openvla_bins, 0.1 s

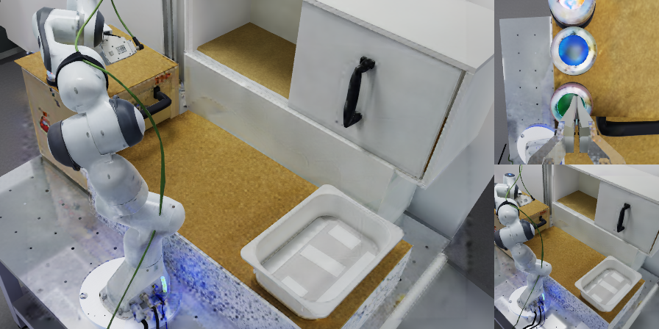R -523 -272 1715, -22 64 74, 66 -46 60, 0. Camera 1264, 6 -75 -66

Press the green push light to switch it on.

128 129 129 128 128 128 0
